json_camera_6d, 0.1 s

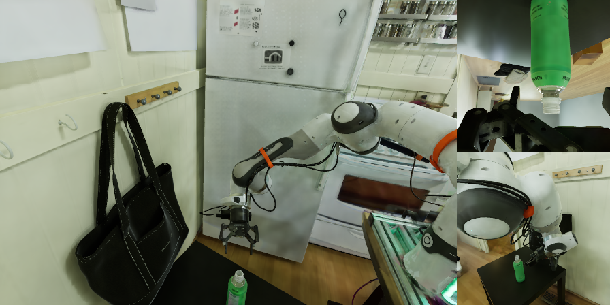R 36 375 815, -5 88 -48, 100 7 1, 87. Camera 419, 6 -89 -45
{"arm": {"position": [0.036, 0.375, 0.815], "rotation": [-0.045, 0.479, 0.877, 0.998, 0.067, 0.014], "gripper": 0.087}}

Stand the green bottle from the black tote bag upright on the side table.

{"arm": {"position": [0.037, 0.380, 0.814], "rotation": [-0.041, 0.475, 0.879, 0.998, 0.062, 0.013], "gripper": 0.088}}
